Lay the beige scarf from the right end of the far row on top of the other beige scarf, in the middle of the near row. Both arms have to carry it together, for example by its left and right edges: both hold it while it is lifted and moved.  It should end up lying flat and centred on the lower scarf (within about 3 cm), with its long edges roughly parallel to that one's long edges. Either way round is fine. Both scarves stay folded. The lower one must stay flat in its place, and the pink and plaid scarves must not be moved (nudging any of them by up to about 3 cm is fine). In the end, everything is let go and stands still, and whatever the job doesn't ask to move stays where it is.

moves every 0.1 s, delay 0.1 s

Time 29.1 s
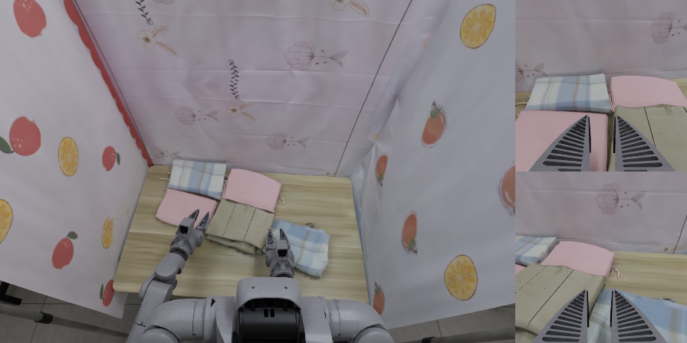C558 R525796362497549587600501503034e558746209 L451796382521548585597500476035e407743229

hold
hold
hold
hold
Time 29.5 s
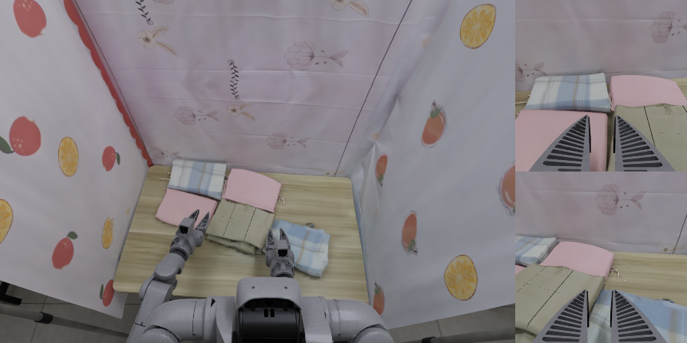C558 R525796362497549587600501503034e558746209 L451796382521548585597500476035e407743229

hold
hold
hold
hold
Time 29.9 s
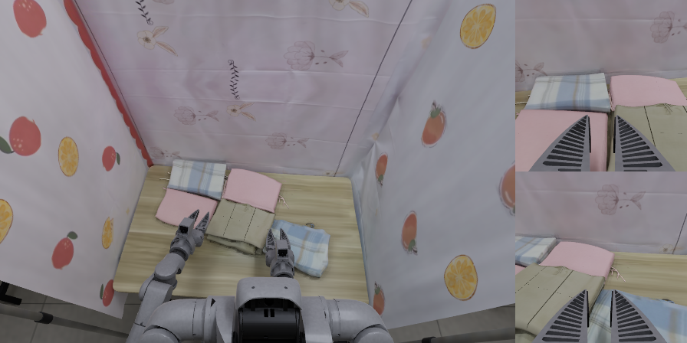C558 R525796362497549587600501503034e558746209 L451796382521548585597500476035e407743229

hold
hold
hold
hold
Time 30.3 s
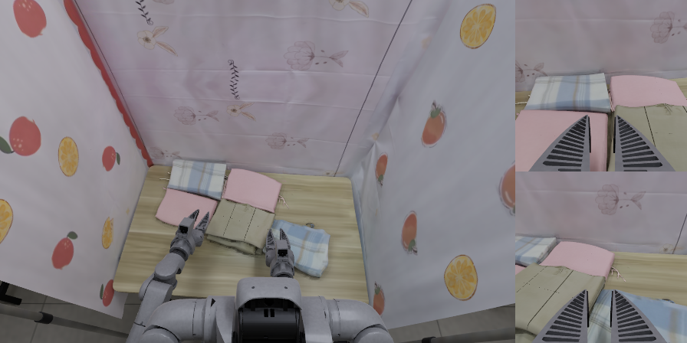C558 R525796362497549587600501503034e558746209 L451796382521548585597500476035e407743229

done
